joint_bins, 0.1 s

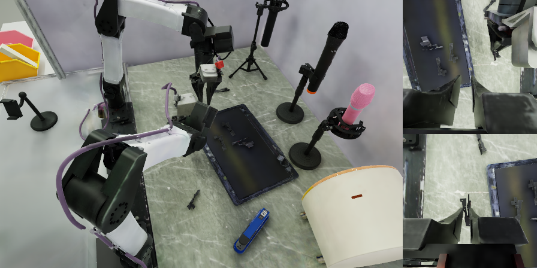R joints 43 90 51 -13 -37 -32, 207 4 90, -4 78 -63, 100 0 -6, 16. L joints -25 104 91 -64 42 62, 303 70 167, -11 -69 -72, -99 6 10, 22. Camera 118 -482 741, 19 59 -79, 96 -29 1

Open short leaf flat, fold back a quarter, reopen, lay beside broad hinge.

125 124 122 143 123 140 0 130 118 116 134 133 128 64
